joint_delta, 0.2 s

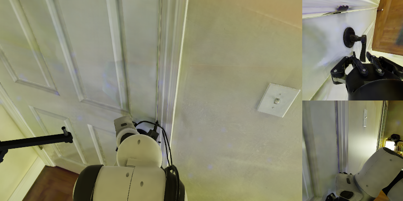R joints 27 51 3 -106 -44 195 -27, 571 457 -16, 38 47 -80, -88 -8 -46, 44. Camera 146 2 991, 50 37 -78, 60 -80 0

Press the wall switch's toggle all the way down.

R508440485429496517511504
